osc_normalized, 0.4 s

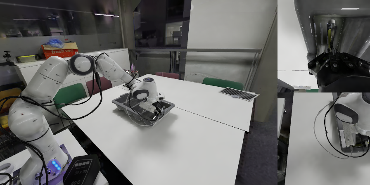R 706 -196 61, 25 -1 -97, 1 100 0, 9. Camera 51 -684 650, 63 65 -42, 69 -72 -7

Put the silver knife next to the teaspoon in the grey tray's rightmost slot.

[0.000, 0.000, 0.000, 0.000, 0.000, 0.000, 1.00]
